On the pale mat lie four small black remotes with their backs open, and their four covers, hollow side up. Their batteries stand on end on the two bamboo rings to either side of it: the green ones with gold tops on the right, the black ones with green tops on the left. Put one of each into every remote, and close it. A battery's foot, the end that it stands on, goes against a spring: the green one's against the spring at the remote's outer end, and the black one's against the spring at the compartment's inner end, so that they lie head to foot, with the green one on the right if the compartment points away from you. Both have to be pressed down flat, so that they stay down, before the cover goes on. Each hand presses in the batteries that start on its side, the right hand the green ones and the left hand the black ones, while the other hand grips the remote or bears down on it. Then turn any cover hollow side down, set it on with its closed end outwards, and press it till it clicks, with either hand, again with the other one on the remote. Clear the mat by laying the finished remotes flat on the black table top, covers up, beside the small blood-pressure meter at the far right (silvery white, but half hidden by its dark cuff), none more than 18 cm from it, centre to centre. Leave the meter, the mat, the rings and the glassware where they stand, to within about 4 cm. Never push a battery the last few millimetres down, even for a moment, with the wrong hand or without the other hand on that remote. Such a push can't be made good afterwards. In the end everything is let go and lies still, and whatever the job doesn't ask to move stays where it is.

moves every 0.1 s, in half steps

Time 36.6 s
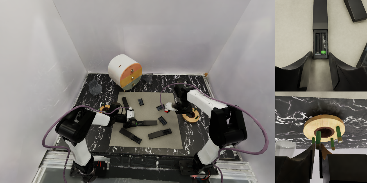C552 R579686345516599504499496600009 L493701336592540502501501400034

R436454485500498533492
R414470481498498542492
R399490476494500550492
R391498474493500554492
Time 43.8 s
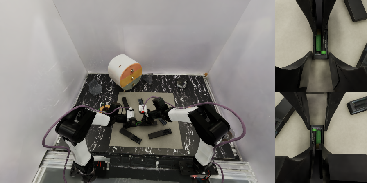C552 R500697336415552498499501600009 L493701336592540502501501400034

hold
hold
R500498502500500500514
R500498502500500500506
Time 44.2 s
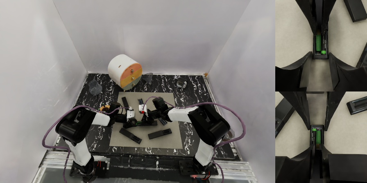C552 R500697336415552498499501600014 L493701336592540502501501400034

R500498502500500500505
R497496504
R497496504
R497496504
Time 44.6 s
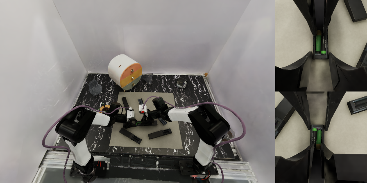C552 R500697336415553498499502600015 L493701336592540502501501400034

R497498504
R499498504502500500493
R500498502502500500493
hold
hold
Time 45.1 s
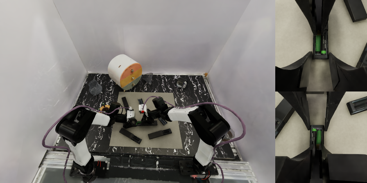C552 R500697336415553498499501600009 L493701336592540502501501400034

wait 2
R498504500
R496506499
R492512498498500500500
R490514498
R488518498
R486522497496500497500
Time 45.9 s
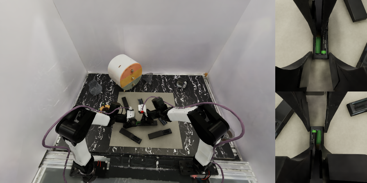C552 R499697336415552498499501600009 L493701336591540502502501400034

R487522495
R489518496
R489516494
R489516492
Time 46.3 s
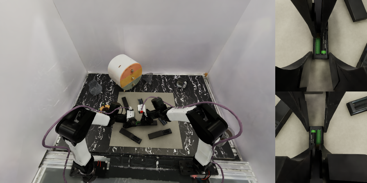C552 R498698337415553499499502600009 L493701337591540502502501400034

R489516492
R489514492
R491514492
R491514492
R491516492
R491516492
R491514492496498497508
R491514492496498497508
R491514492496498497506
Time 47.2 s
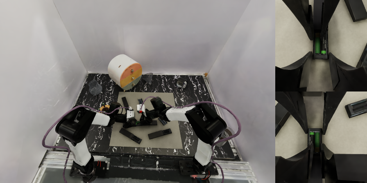C552 R497698337415553499499500600016 L493701337591540502502501400034

R501516486495498497500
R507516487493500496500
R507516487493500496500
R506498491496500499500
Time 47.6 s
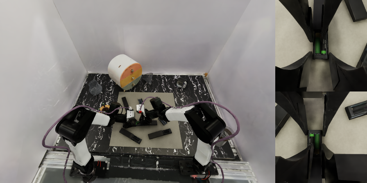C552 R496698337415552499499500600016 L493701337591540502502501400034

R504480493502500502500
R501468496503500505500
R500456498507500505500
R501460496507500505500
R502468498505500505500
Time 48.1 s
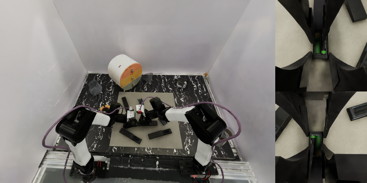C552 R496697336415552498498500600016 L494701336592540501501501400034

R504470503505500505500
R505472507505502505500
R504472509507502505500
R504470509507502505500
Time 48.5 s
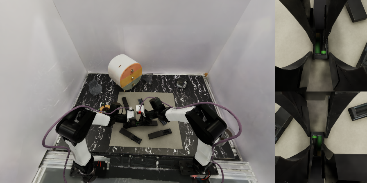C552 R496698336415553498498501600016 L494701336592540501501501400034

R504470509507502505500
R504470511509502506500
R502472509507502505500
R501478506507500505500
R499488506
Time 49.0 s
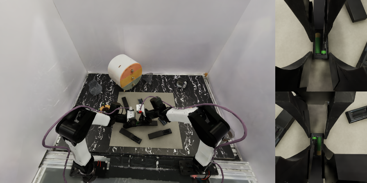C552 R496694336414551499498498600016 L494701336592540501501501400034

R501498504
R501500504
R501500504
R499498504
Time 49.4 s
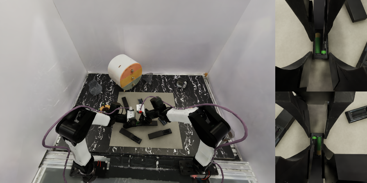C552 R496694336414551499498498600016 L494701336592540501501501400034

hold
hold
hold
hold
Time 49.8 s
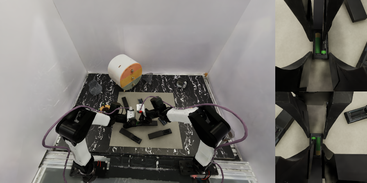C552 R496694336414551500498497600016 L494701336592540501501501400034

hold
R500502500500500500490
R500502500500500500491
R502510498496500497494
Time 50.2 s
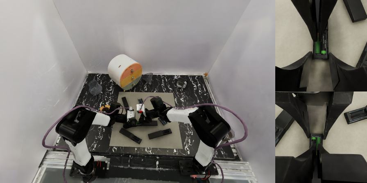C552 R495694336414550499498497600003 L494701336592540501501501400034

R505520497495500495500
R507532495491500494500
R507544493489500492500
R510552492487500491500
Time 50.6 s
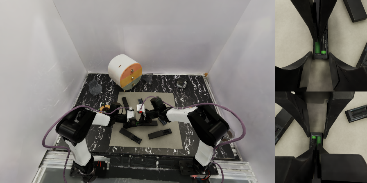C552 R496696336414551499498499600002 L494701336592540501501501400034

R508550491487500491500
R505534493491500492500
R505526495493500495500
R505526495495502493500
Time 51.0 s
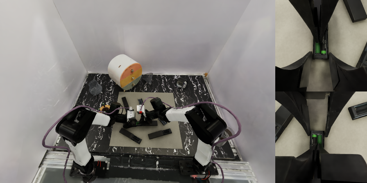C552 R496698336414552497498501600002 L494701336591540501501501400034

R505526495495502493500
R505526495495502493500
R505526495495502493500
R502510498499502496500
R502492500502502498500
R503474507506502501500
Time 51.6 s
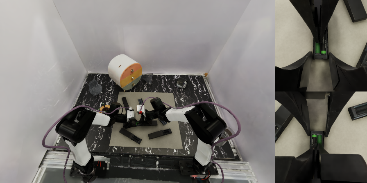C552 R496698336414551497498501600002 L493701336591540502501501400034

R502456513509502504500
R508448522509502504500
R516442534509502504500
R520444543507502505500
R516446544507500505500
